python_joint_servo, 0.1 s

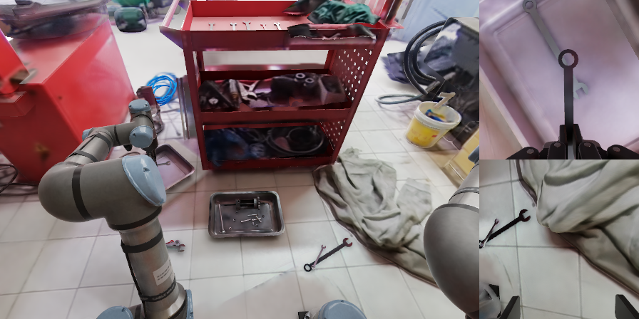R joints -143 -99 -87 -103 103 -56, 223 -717 271, 0 38 -93, 0 -93 -38, 88. L joints -76 -115 -86 -69 93 -87, 651 347 136, -3 6 -100, 98 19 -2, 9. Camera -106 -15 959, 69 -3 -73, -3 -100 1
right.servo_j([-2.498, -1.720, -1.517, -1.793, 1.803, -0.969])
right.gripper.move(0.088)
left.servo_j([-1.322, -2.014, -1.505, -1.210, 1.628, -1.519])
left.gripper.move(0.009)

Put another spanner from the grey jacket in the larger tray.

left.servo_j([-1.192, -2.095, -1.486, -1.150, 1.631, -1.718])
left.gripper.move(0.000)
